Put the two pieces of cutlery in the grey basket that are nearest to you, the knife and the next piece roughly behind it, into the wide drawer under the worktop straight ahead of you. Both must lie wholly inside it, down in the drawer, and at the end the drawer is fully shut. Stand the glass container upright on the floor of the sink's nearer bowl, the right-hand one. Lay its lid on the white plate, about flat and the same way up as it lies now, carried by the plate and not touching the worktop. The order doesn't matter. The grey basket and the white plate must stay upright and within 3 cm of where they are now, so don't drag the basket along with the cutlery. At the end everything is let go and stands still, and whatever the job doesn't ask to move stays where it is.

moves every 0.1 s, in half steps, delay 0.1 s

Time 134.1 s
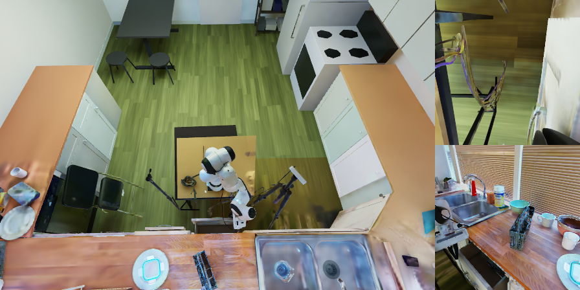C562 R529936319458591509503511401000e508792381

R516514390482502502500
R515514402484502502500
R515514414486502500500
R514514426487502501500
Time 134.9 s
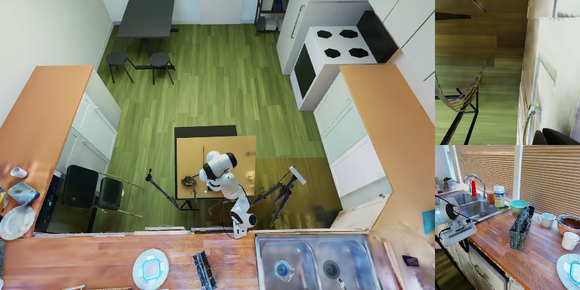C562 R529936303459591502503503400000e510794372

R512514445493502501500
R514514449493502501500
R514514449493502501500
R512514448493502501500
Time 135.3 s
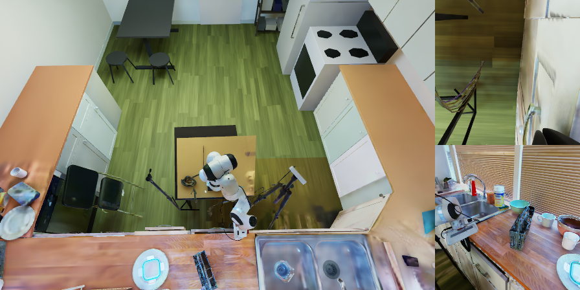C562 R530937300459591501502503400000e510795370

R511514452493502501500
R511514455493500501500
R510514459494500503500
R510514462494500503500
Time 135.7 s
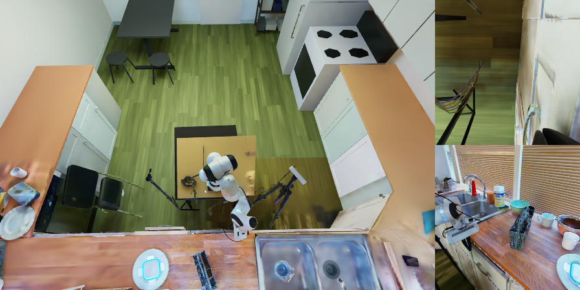C562 R530937298459591501502502400000e510795369

R510514465494500503500
R510514465494500503500
R510514467
R508512477
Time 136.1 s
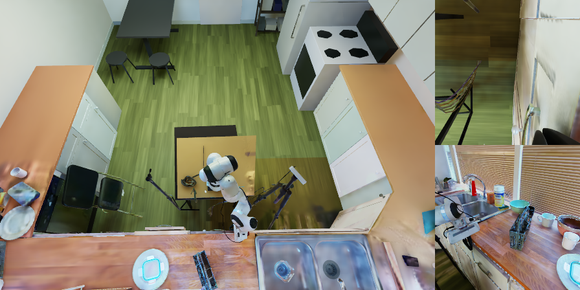C562 R530937296458591500502501400000e511795368

R508508480
R500500500500500500500
R500500500
hold
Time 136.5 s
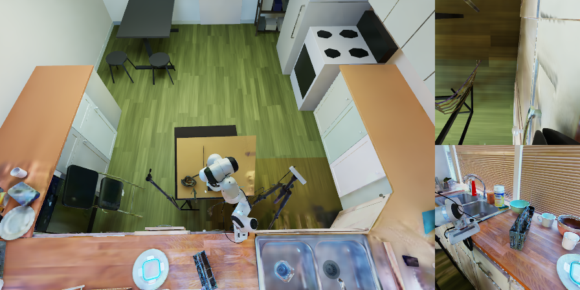C562 R530938296458591501502502400000e511796366

hold
R502492527
R503484554
R503468579
R502452603
R498422613
R491398615
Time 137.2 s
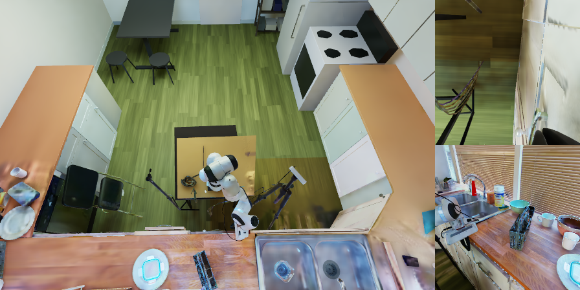C562 R532937301458591500503502400000e510795371

R485378612500502500540
R481372608501500501540
R479404589503498500540
R481442571503498500540
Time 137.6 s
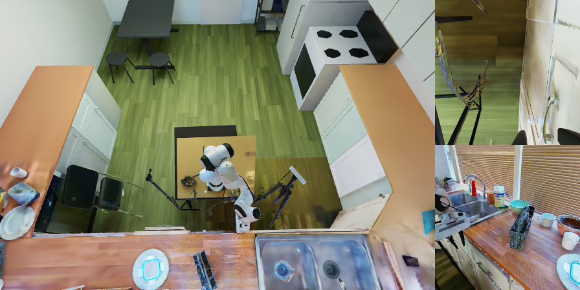C562 R533924309457590500501500400031e505791386

R482476555504498499535
R482498547506500500520
R486504543508500500506
R488504541508500500500
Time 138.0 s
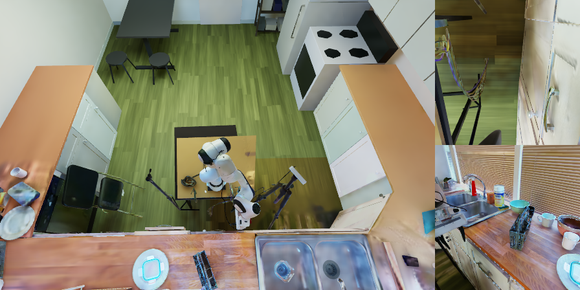C562 R532916314458591498501499400079e501791397

R490500533
R493496521
R497494511
R499494504
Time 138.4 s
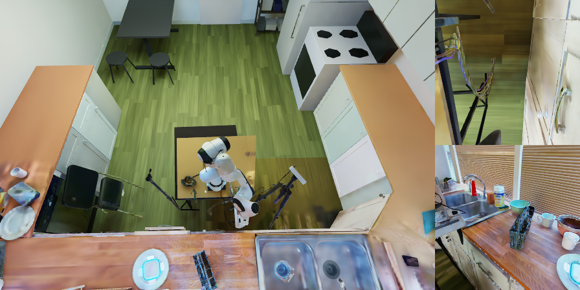C562 R531917318458591501501502400079e500791398

hold
hold
hold
R501504499
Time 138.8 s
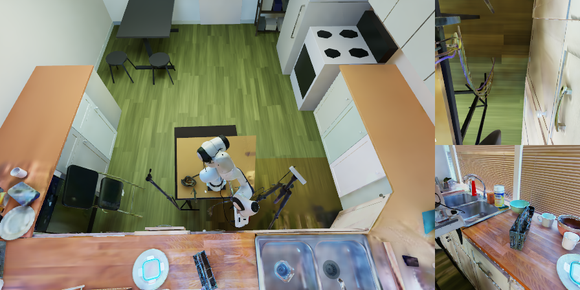C562 R530916318458591501502501400079e499791400

R501504499
R501504499
R501504499
R501504499
R503504497
R503504497
R503502497
R503502497
R503500497
R503498494
R503498494
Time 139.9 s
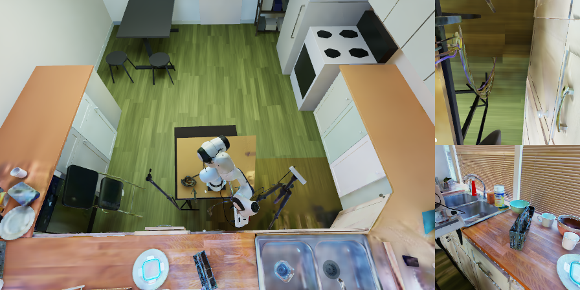C562 R530916319457591501502502400079e500791399

R503498494
R501498496
hold
hold
hold
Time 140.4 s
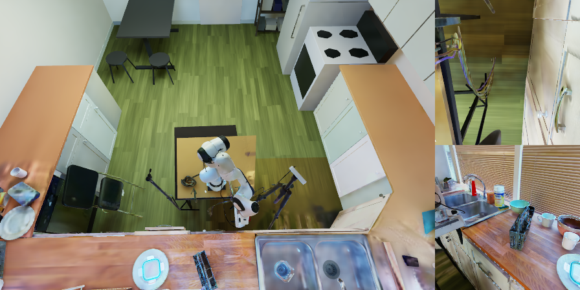C562 R531916318458591501502502400079e500791399

hold
hold
hold
hold
